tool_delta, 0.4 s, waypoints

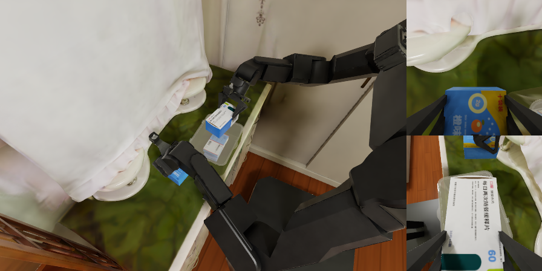R 88 625 560, -44 75 -49, -76 -2 65, 62. L -137 691 389, -43 83 35, 60 -2 80, 70. Camera 809, 0 81 59, 100 0 0

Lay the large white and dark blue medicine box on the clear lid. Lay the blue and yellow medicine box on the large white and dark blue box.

R506504560518501482459 L491526446470501548459
